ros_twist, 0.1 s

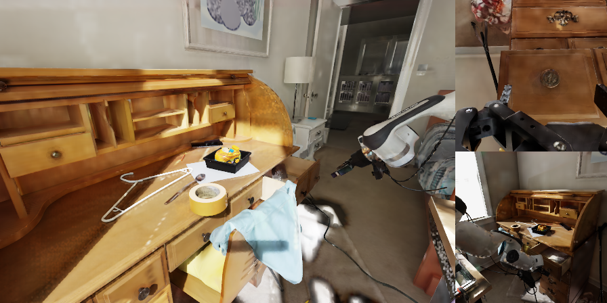R 449 -443 117, 67 -7 -74, 11 99 1, 84. Camera 358 609 585, 54 -77 -35, -82 -57 -2

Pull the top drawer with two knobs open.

twist: {linear: {x: 0.000, y: 0.000, z: 0.000}, angular: {x: 0.00, y: 0.00, z: 0.00}}
gripper: {position: 0.085}
